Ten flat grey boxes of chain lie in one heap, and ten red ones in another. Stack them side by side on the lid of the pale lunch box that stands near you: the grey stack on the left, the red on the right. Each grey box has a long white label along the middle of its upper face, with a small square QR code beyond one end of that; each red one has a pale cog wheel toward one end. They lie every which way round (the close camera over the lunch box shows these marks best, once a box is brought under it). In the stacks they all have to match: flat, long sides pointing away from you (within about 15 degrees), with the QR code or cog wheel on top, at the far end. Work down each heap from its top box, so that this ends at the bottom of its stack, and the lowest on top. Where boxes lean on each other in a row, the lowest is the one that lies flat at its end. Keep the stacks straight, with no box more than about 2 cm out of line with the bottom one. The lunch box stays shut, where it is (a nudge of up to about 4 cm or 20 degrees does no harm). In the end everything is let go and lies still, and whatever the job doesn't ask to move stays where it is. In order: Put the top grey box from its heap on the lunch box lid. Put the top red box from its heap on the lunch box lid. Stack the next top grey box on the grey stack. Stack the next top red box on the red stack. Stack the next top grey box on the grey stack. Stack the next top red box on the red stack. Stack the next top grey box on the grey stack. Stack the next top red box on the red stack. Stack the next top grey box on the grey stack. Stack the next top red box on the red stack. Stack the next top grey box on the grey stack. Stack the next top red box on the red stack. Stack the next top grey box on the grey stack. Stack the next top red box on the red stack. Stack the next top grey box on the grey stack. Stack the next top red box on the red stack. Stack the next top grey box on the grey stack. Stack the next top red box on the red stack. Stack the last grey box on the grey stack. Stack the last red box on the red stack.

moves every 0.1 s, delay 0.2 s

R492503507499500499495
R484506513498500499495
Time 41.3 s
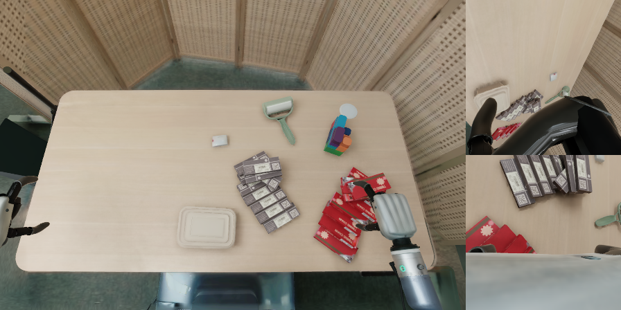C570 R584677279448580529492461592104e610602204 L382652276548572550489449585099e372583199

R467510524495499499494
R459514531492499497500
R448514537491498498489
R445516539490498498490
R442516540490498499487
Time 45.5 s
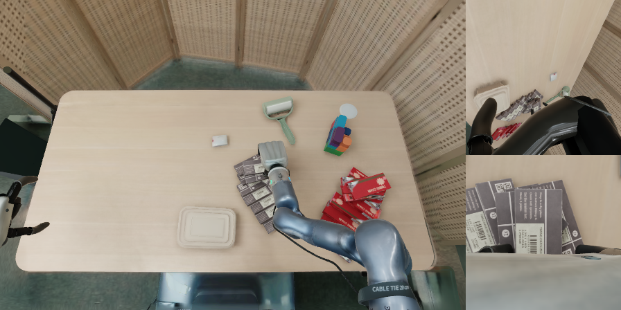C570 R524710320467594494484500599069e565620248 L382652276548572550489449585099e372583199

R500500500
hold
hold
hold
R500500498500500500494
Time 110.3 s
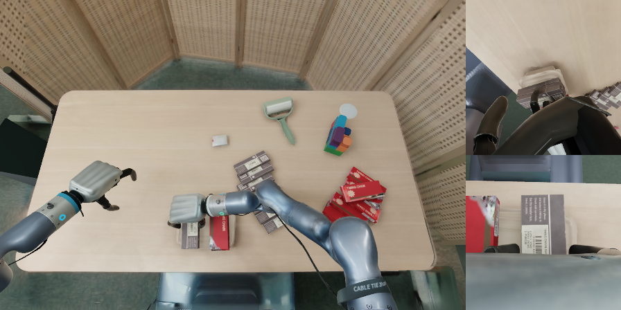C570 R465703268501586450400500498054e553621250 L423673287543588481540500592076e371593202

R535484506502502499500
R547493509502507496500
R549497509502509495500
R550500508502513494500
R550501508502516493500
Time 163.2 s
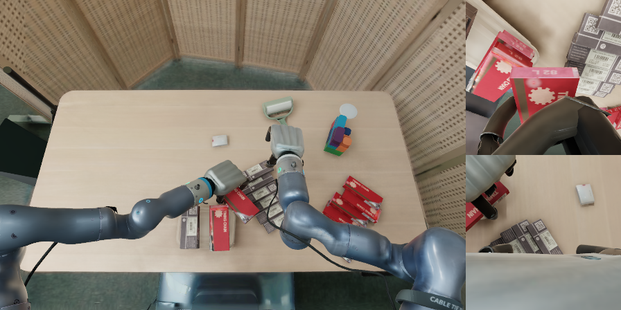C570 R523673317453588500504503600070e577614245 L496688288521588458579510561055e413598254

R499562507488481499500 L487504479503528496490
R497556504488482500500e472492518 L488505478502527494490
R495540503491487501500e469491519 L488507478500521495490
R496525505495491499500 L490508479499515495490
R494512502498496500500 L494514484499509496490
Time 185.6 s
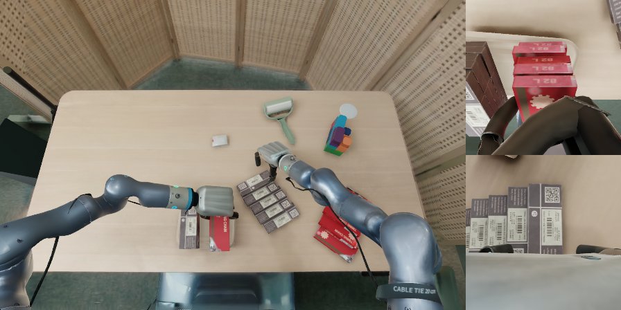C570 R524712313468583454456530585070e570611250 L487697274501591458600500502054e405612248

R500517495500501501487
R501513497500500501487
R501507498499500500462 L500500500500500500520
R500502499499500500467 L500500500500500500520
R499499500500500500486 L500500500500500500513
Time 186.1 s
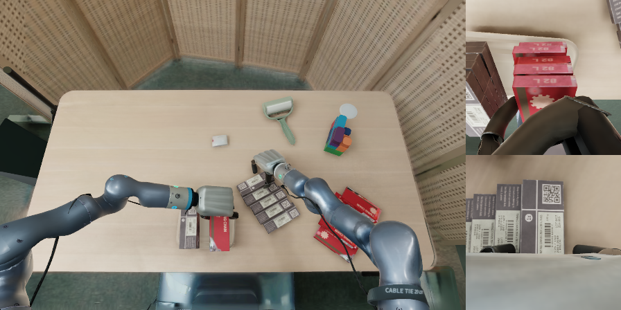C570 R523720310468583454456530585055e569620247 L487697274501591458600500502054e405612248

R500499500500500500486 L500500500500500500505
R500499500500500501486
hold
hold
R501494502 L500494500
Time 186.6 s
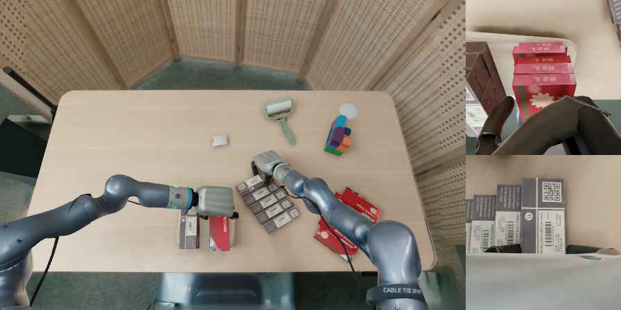C570 R522721309467582453455530584046e569619247 L487697274501591458600500502062e405611248

R500488503 L500488500
R499478503 L501479501
R498470502 L502472502
R500479502 L502482502
R501492502 L501494501
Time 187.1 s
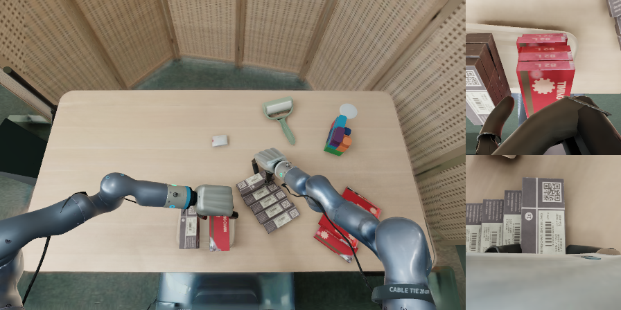C570 R522715310467582453456530584046e570615248 L487691274501590457600500502062e403608248

hold
hold
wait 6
R499491498502503498490 L501492503499496500500
R498483496503506497490 L503483506499493500500
R496472491506513496490 L504480512500485499506
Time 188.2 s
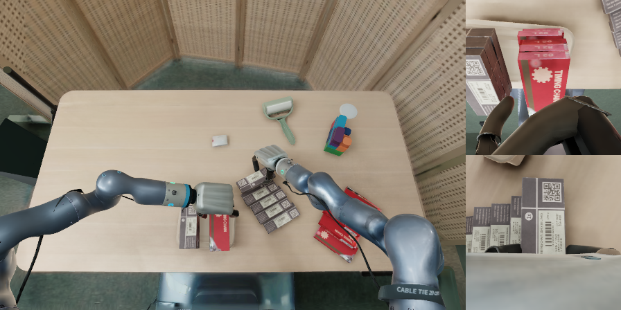C570 R522711310467583454456530585046e572610249 L487687274501590457600500503062e402604248

R496466488508519496490 L505480516499478498506
R493462484510523499490 L504484520498473498508
R494462483513525501490 L505486523498470498507
R492468482515526504490 L505489523498469498509
R491472482517527507490e472536499 L505491524498469499507
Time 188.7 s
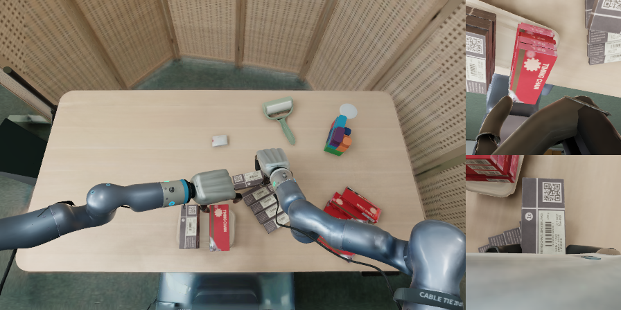C570 R519695304459588478486518597046e576611247 L490678281519589458593498537067e398599246

R493480485514521507490 L507494524497469499506
R492486488510513505490 L510495523498469498505
R495494493505506502490 L510499523498469498500
R496499497 L511501522497470498500
R498499500 L513505519498475499500
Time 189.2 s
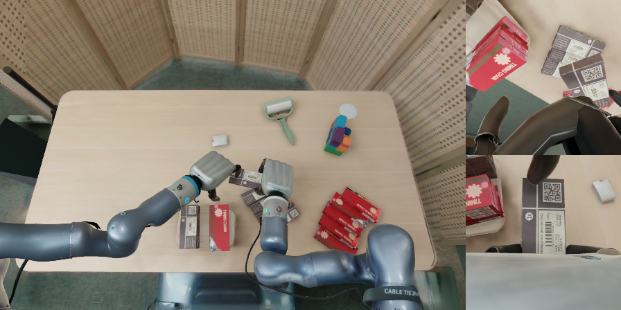C570 R517683298448584515522496597046e567623246 L494674293543586472557498582072e404601250

L515508517498480499500
L517514508498488499500
L517517502499494500500
L518517497
L518515495
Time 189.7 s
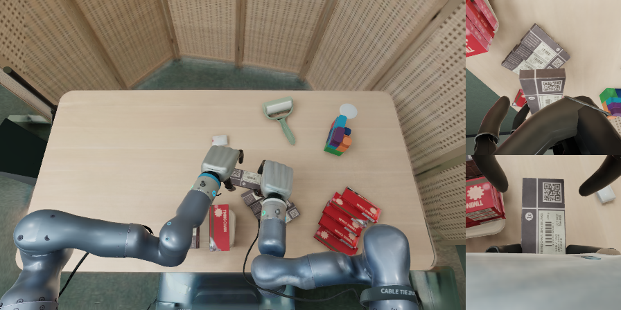C570 R517683297448584516523495597046e566624246 L501678302553584486525500597072e422610255

L514512495
L510509496
L505505498500500500460
L502502499500500500460
L500501500500500500478
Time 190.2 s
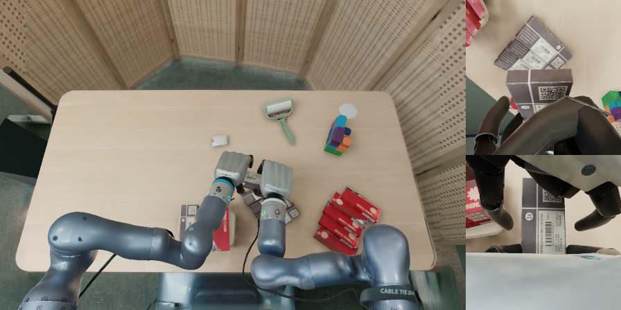C570 R516683297448584516523495597046e566624246 L508684300553584487524500597063e431615255

L500501500500500501487
L500501500500500501487
L500501500500500500487
hold
hold
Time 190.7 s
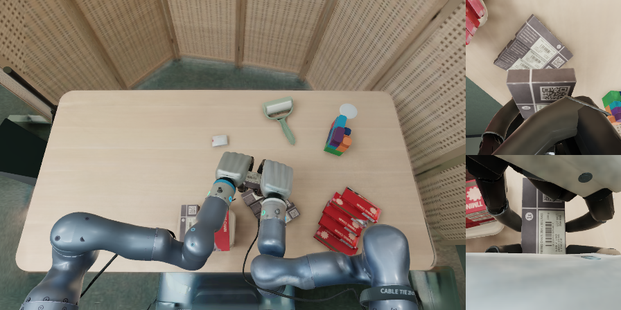C570 R517683298448584516523495597046e566624246 L508684300553584487524500597046e431615255

hold
hold
R500500500500500500530
R500500500500500500530
R500500500500500500516
R500500500500500500505
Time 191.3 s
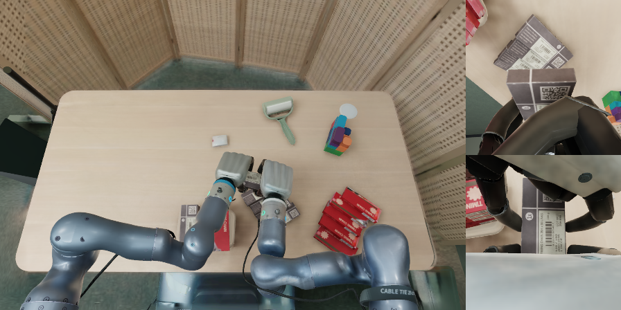C570 R516683298448584516523495597056e566624246 L508684300553584487524500597046e431616255

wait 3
R507493498
R514486496
R531481495 L490499495499505502490
R542479494 L479499491498510504490
R556494495499503500505 L468500488498520507490
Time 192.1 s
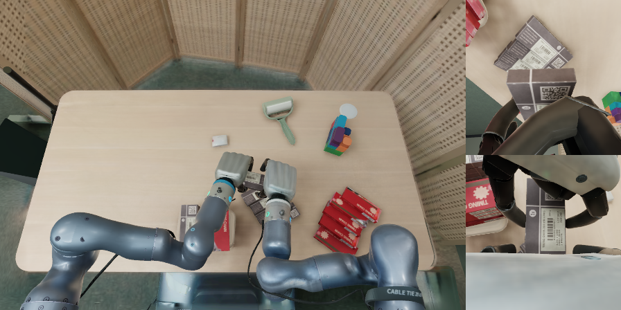C570 R519679296447584516522495598062e570622244 L508684299552584486525501597046e429614254

R563510495499503500505 L465501483497529508490
R566520493497505499508 L464501480497533508490
R565523493496506500507 L465501478498535508490
R564525494495506500509 L466501476498535504490
R565526493494507500508 L466502477498534500490
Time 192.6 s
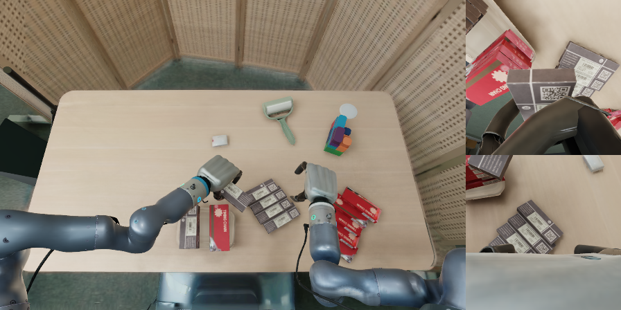C570 R546681294446583516526498597066e592613234 L492684291528589464566510575046e410600253

R563526493493508501509 L465503477497532496490
R563527493493509501507 L466503475495530493490
R562529493492510501506 L466504475493527492490
R561530493491511501505 L469506474492525491490
R559530494491512502505 L475510476493517493490
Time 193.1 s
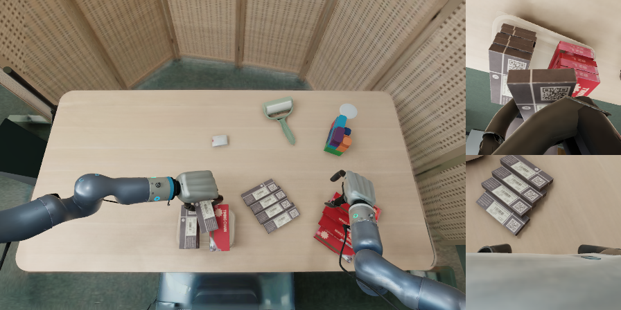C570 R576694292446583514538510592074e603606221 L475685279505587450597508525046e398596246

R558530494490512503500 L480514479494510495490
R551528494491511503500 L489515488497504497490
R544524497493510502500 L497514495
R528521498495506502500 L501510499
R517517499496504502500 L500507500
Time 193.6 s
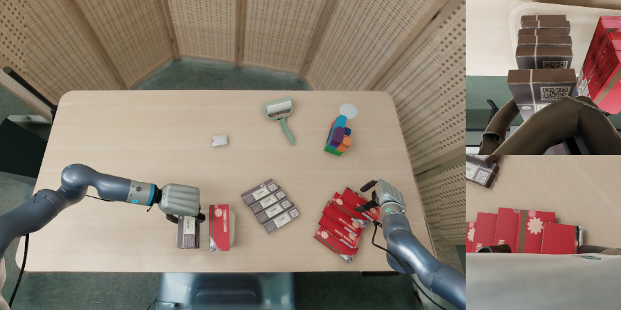C570 R604709289445583511555526580075e604605220 L464692271501582443600500502046e399607245

R507510499e496503508 L500503499
R502503501
hold
hold
hold
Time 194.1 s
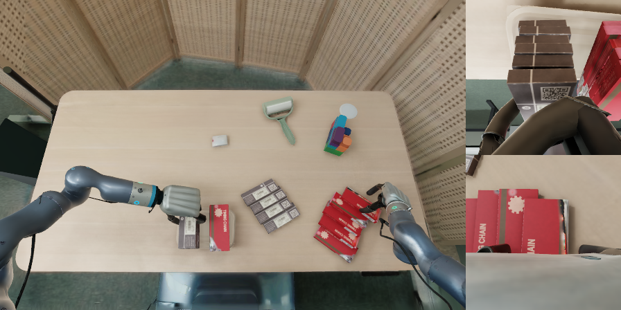C570 R610715289444582509558531576075e602607223 L465694270501582443600500502046e399610245

hold
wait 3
R499504499 L500500500500500500521
R499507498 L500500500500500500521
R499508498 L500494500500500500510
R500508498 L500488500
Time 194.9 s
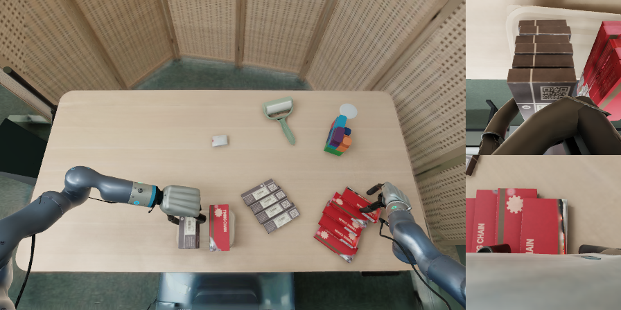C570 R610716289444582509558531576075e601608223 L465694270502582443600500503051e399609245

R500507499 L499480503
R499506498 L499474503
R500503499501500499496 L499483504
R500502499 L500495503
R500503499500500500490
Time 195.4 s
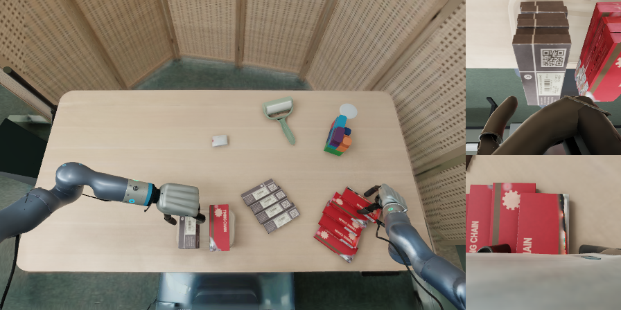C570 R610719288444582510558530576075e601611223 L465686270502582442600500502055e397604245

R499504499500500501490
R500502499500500500460 L499500502
R500501499500500500462 L499500502
R500500499500500500476
R500500499500500500476
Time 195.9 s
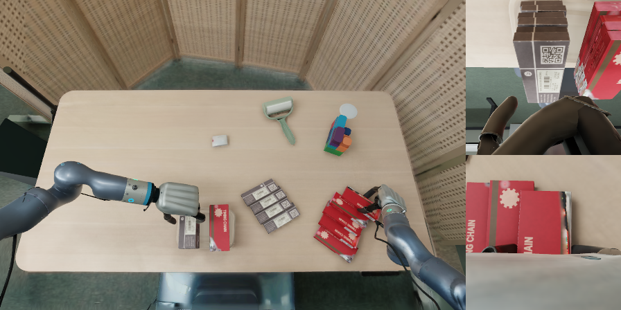C570 R610720288444582510558530576056e601612222 L465685270502582442600500502055e396603245

R500500499500500500476
R500495500
R501489501
R503482502
R504478504
R503485503
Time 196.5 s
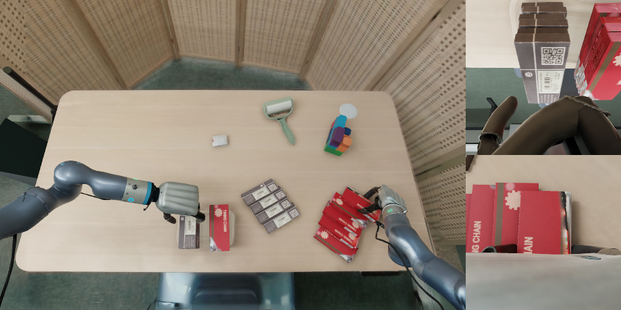C570 R609718288444582510558531576056e601610222 L465685270502582443600500503055e396603245

R503494502
R501498501
R501498501
R501499501
R502498501
R501499501
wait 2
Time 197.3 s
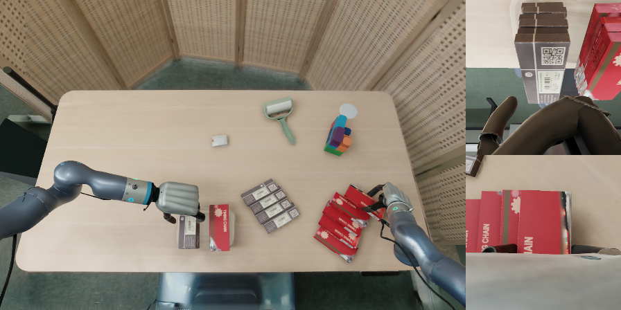C570 R610714288444582510558530576056e602606222 L465685270502582443600500503055e396603245

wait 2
R496492500
R491484501500499500490
R473479503502494499490
R459478503504491499490
R444479503506485499490
R443480503508482498490
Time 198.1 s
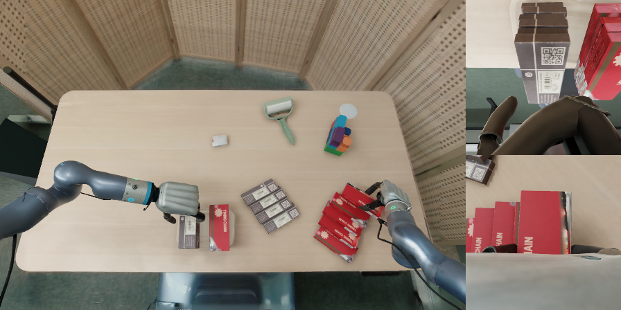C570 R603707289445583509554528579056e603602222 L465685270502582443600500503055e396603245

R441481503509480499490
R440482502508480499490
R438483501508480499490
R437483502509480498490
R436484502508479498490e491508514
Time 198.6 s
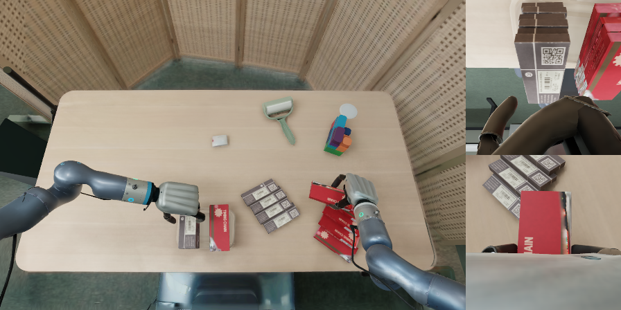C570 R573697290446584502525514596056e603603222 L465685270502582443600500503055e396603245

R435484503508479499490e489507518
R442485503508481499490
R447487502507483500490
R461491501505488500490
R471493500503492500490
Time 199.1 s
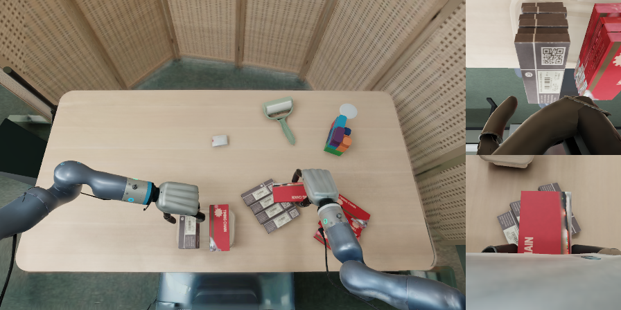C570 R543689291450586496490499600056e599606227 L465685270502582443600500503055e396603245

R485497499501496500490
R493498499
hold
hold
hold
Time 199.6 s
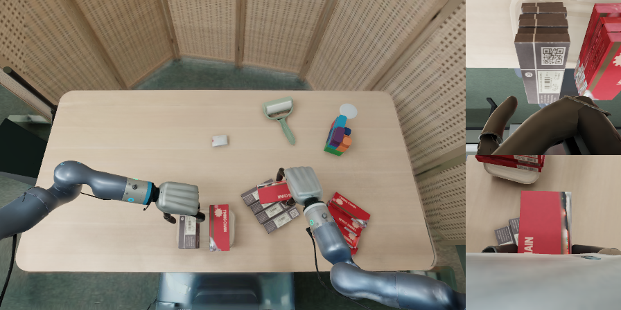C570 R534687291451587494480495598056e597607231 L465685270502582443600500503055e396602244

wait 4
R491496496498495498490 L492496504500497500500
R483492491496490496490 L484492507500493501500
R474491488493479493490 L475490510501484501510
R471493487491470489490 L470490512502478501510
R470493488492463487490 L466491515503473502514
R471493489494460486490 L467491515503471502511
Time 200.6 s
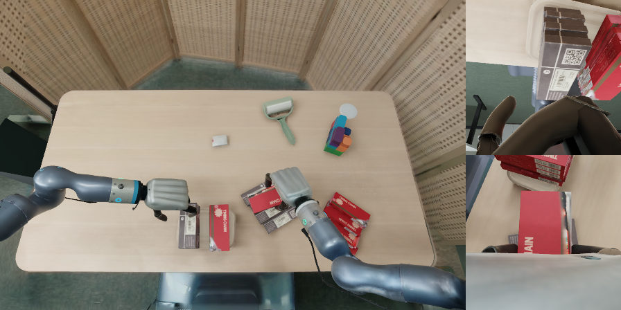C570 R526685286461589477459506591056e594598235 L457682273509583445598501518060e389598238

R471495488497462490490 L466492514502470502513
R470496488499464494490 L466493514503470502511
R471499486500467500490 L466493514503470502507
R468500484499469506490 L466492515502470502500
R471504483496473511490 L466492515502472502500
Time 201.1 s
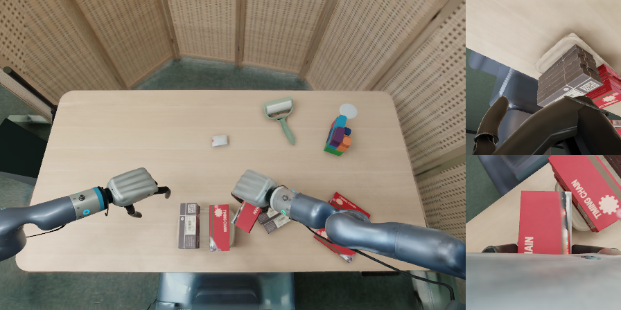C570 R510682279501591458413521544056e585587243 L441677280532586460576502565075e376591218

R470505482494475514490 L467493513502474502500
R469507480491481515490 L473495510502481501500
R466507479490485514490 L480496508501488500500
R472513484493491509490 L490498504500495500500
R478518487495496505490 L498500500
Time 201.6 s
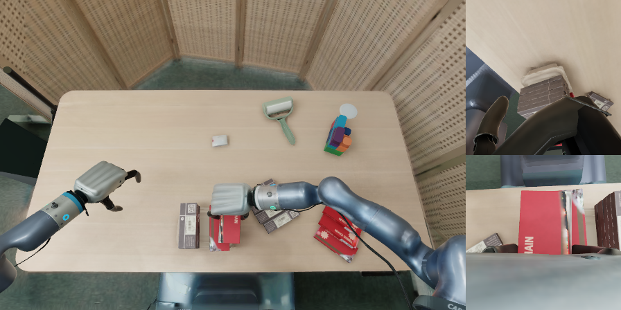C570 R495684271504589455400504499056e583612242 L425673287542588480543500590075e371592203

R488518493497498502490
R495515497
R498511499e496512496
R499508498e498510496
R499504498
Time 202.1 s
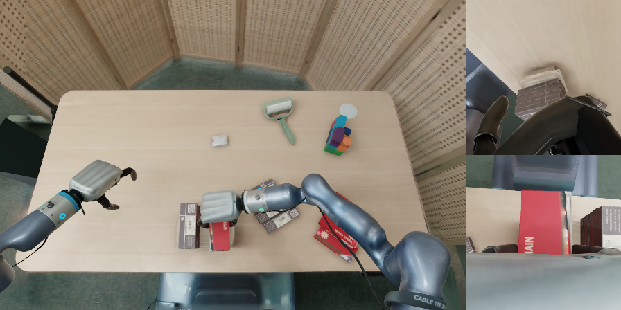C570 R488692267502587451400498492056e575622243 L423673288543588481540500592075e371592202

hold
hold
hold
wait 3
R500500500500501500518
R500500500500501500518
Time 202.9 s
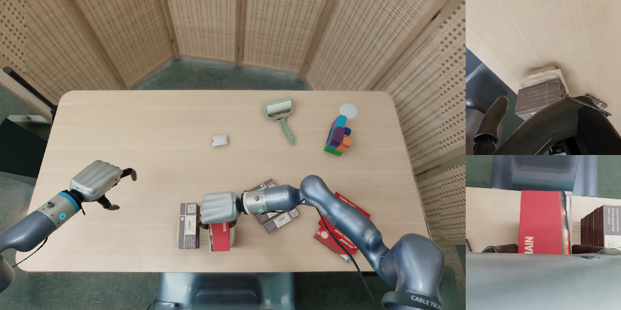C570 R488693267501587450400497493056e574624242 L423673288543588481540500591075e371592202

R500500500501500500513
R501500500500500500505
hold
hold
R500489501
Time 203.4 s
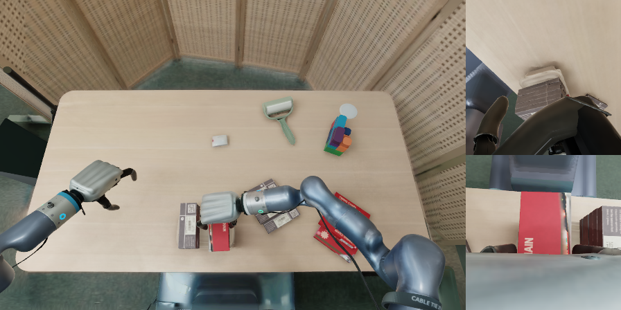C570 R488693267501587450400497493061e575624242 L423673288543588481540500591075e371592202

R500479501
R511472511501503500500
R521469521501506500500
R533482532501516499505
R539494536501524498505
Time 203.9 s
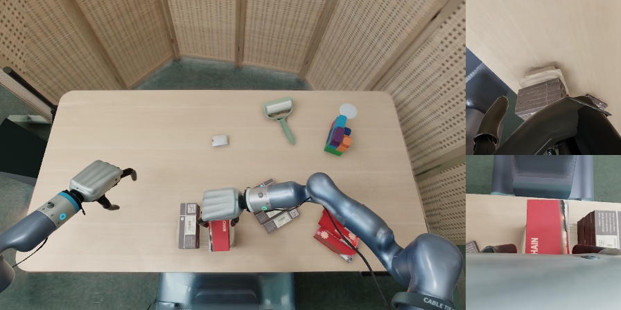C570 R490684269499586450400497496061e579619242 L423673288543588481540500591075e371592202

R542505537501530496507
R542511537502532495506
R541518535502531492507
R539523534501530490506
R534529531499527488505
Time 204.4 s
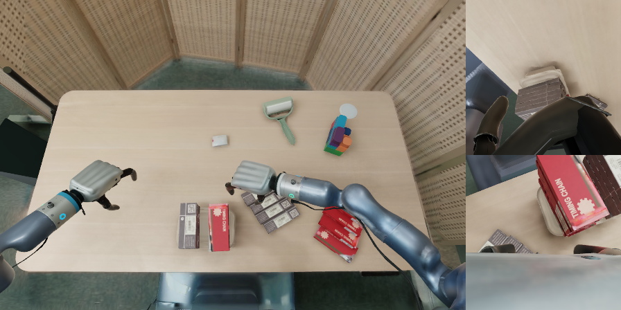C570 R509684288481587455410503543065e591612235 L423673288543588481540500591076e371592202

R530533529498526486500
R520536522497523485500
R513537518496520486500
R502530510497513491500
R495523503497508495500
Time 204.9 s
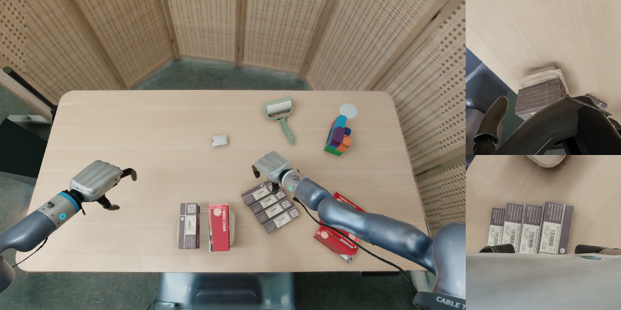C570 R525703301481590460444524580066e582601246 L423673288543588481540500591076e371592202

R495513499498504498500e479502509
R496504500
hold
hold
hold
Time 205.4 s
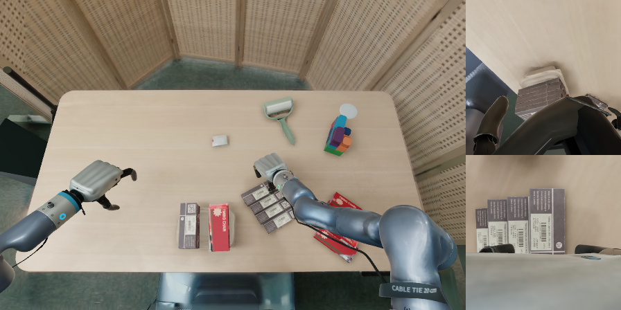C570 R525710303482590459456530585067e568602252 L423673288543588481540500591076e371592202

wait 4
R495508495
R490516491
R491522489
R496523492
R499517495500500500490
R500512496499500500490
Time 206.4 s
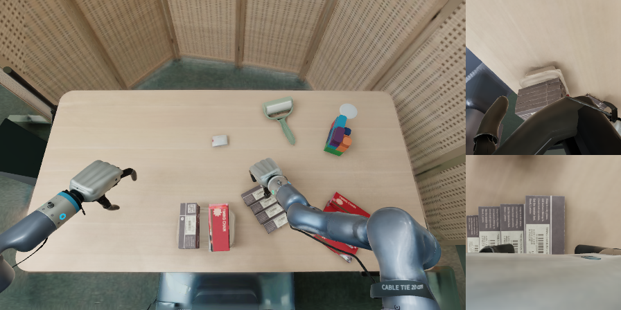C570 R522716300483590459455529584067e566607252 L423673287543588481540500591076e371592202

R501506499500500500464
R500502499500500500466
R500501499500500500487
R500501499499500500488
R500501499499500500488
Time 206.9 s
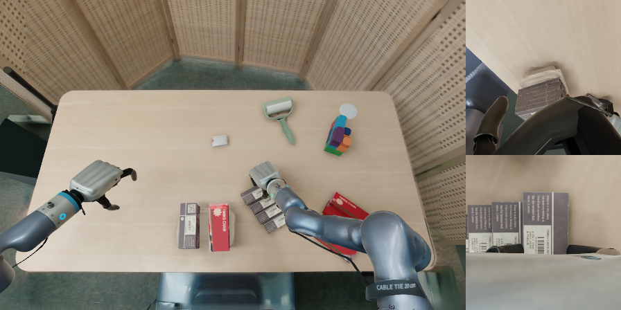C570 R522720299483590460455529584044e566611251 L423673287543588481540500591076e371592202

R500501499500500500488
R500495499
R499489500
R500477503
R501469504
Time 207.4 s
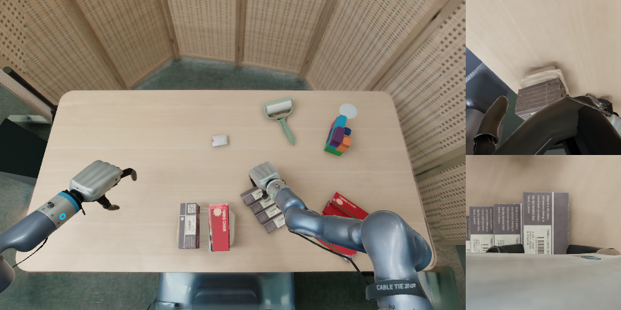C570 R522720298483590459454530584044e566610251 L423673287543588481540500591076e371592202

R501479504
R501491503
R501498500
hold
R501499501
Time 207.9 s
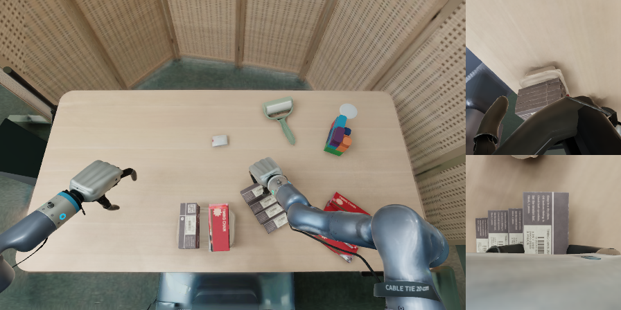C570 R521712299483590459455530584044e566601253 L423673287543588481540500591076e371592202

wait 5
R500489500499497501490
R499477500499494501490
R495460500499487501490
R490448497499481502490
R481443492500476503490
R474444487500474503490
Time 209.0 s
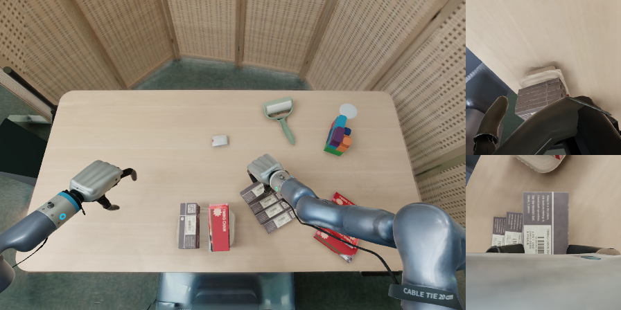C570 R520700298488588455443531576044e570593252 L423673287543588481540500591076e371592202

R462454479501473504490
R455462476502474505490
R448476469503475507490
R446486468505476509490
R443499465504477512490
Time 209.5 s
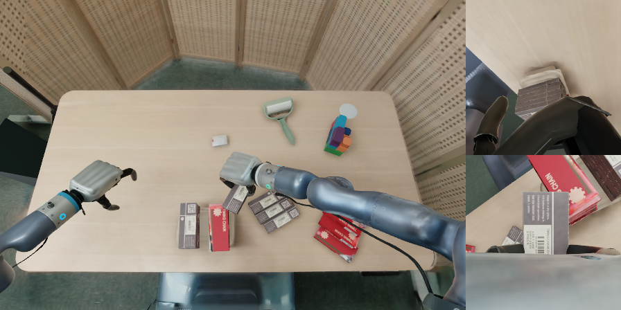C570 R501676289503590456412523542044e575583249 L423673287543588481540500591076e371592202

R442507464504477513490
R445519466502481513490
R447526468501484512490
R463531476499490509490
R478531483498495506490e486551486
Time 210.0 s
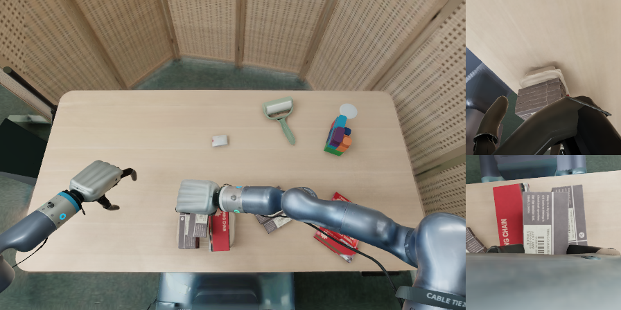C570 R474678273500594467400502505044e573604249 L423673287543588481540500591076e371592202

R491525493498499503490
R496518495
R498511497
R499508498
R499504499
